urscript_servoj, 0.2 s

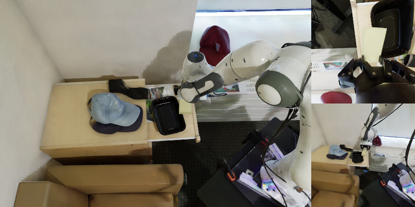R joints 3 33 -1 -122 4 155 39, 566 20 51, 0 1 -100, 69 73 1, 57. Camera 189 547 1196, 35 -29 -89, -64 -77 0
servoj([0.0575, 0.5772, -0.0208, -2.1288, 0.0682, 2.7082, 0.6892])
rq_move(93)

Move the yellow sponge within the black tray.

servoj([0.1157, 0.5922, -0.0088, -2.0894, 0.0226, 2.6860, 0.6745])
rq_move(207)
